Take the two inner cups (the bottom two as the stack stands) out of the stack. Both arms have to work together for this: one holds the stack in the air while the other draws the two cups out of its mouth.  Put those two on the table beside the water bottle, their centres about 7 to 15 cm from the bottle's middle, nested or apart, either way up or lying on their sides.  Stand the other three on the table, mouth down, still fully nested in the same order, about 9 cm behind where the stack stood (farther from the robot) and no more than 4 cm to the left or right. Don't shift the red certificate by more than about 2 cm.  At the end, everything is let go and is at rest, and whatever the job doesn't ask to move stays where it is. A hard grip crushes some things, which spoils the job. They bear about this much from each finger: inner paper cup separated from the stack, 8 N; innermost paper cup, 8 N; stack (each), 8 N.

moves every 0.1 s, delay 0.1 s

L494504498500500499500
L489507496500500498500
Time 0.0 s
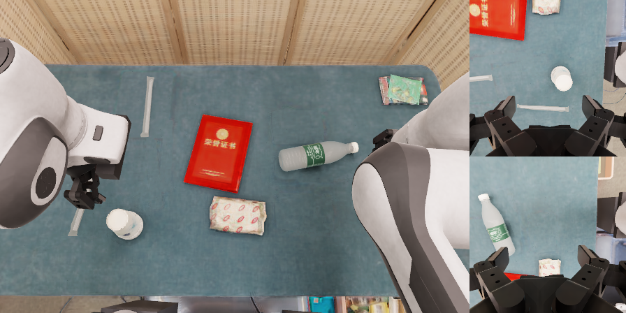C569 R563645292500600500493500400085e556560174 L440646298499600499492499400085e431561180

L479516493499500491500
L471524490499500485500
L466532487499500480500
L467537485499500476500
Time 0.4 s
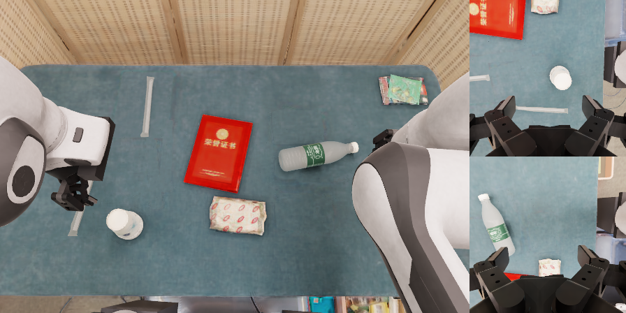C569 R563645292500600500493500400085e556560174 L432650296509600498493498400085e429561180

L481528488500500481500
L485529490500500481500
L486532492499500480500
L490527495499500484500
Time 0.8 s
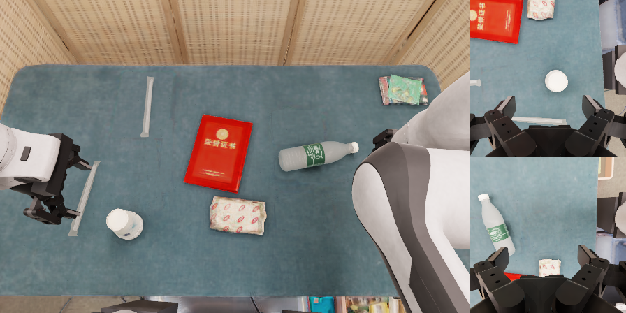C569 R563645292500600500493500400085e556560174 L425657293527596498493500400085e426562180

L486534495498499483500
L485539495498499481500
L489533497498500485500
L488539496497500483500
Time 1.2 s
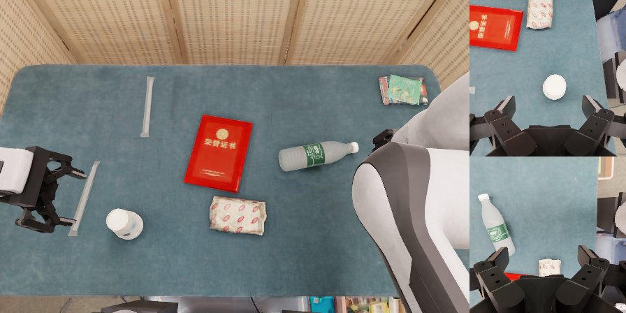C569 R563645292500600500493500400085e556560174 L421664290543590499494501400085e422560184

L490542497497500482500
L493535500497500485500
L491540500497500484500
L491543501497501483500
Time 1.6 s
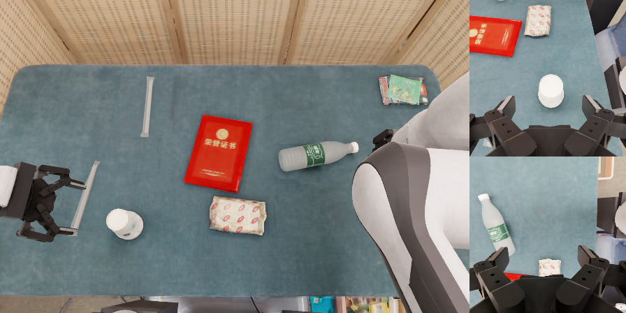C569 R563645292500600500493500400085e556560174 L418674287559581499495502400085e419557196

L492537502497501486500
L492543499495502486500
L494545499495502485500
L495541499495503487500
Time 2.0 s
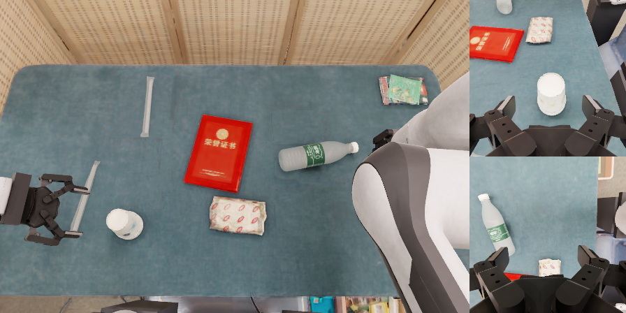C569 R563645292500600500493500400085e556560174 L418683287572569500497504400085e417555216

L494544498495503492500
L495542499495503495500
L499536501496503495500
L502530501498502495500
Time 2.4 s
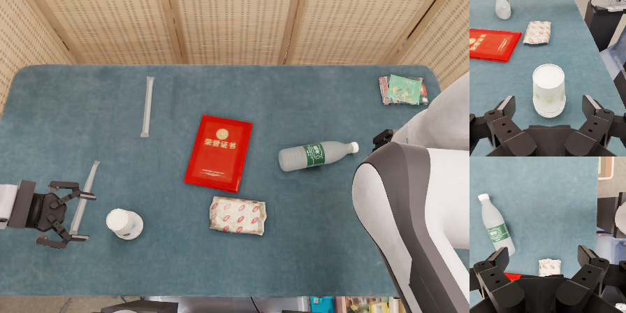C569 R563645292500600500493500400085e556560174 L418695286579561497495501400085e423558245

L501524501499501495500
L500519501499500496500
L500515501500499496500
L501514502500499497500
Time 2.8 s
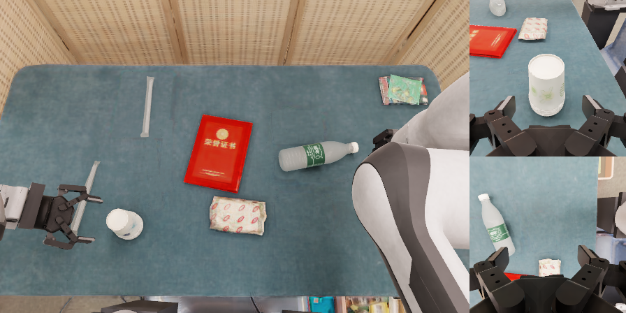C569 R563645292500600500493500400085e556560174 L418700286581559495494499400085e426563256

L503514503
L503514502
L503514502
L501512502
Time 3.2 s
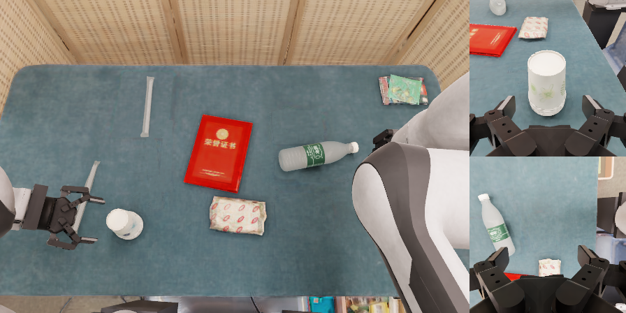C569 R563645292500600500493500400085e556560174 L419702286581558495494499400085e426564259

L500510502
L499508502
L499507503
L500506503
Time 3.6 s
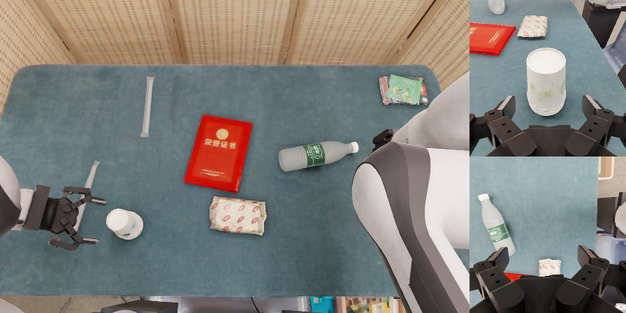C569 R563645292500600500493500400085e556560174 L419703286581558495494499400085e426565260

L500506502
L500505500
L500503500
hold
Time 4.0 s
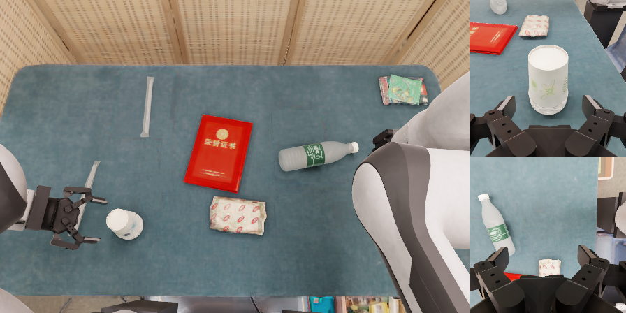C569 R563645292500600500493500400085e556560174 L419705286582557495495500400085e426567263

hold
L500497501
L500497501
L501497500
L501497500
L501497500
L501497500
L501497500
L506502500
L511507499
L519514499
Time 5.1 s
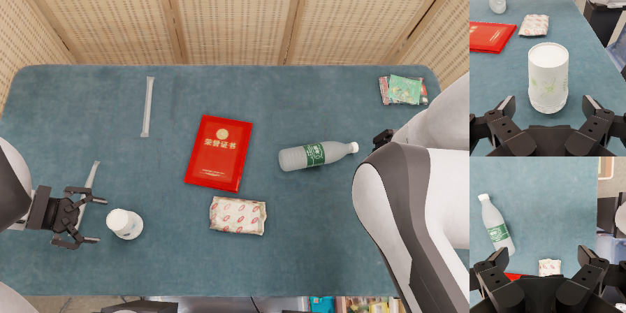C569 R563645292500600500493500400085e556560174 L419706287582557495495499400085e426568264

L523520497
L519520495
L516522493
L513521493
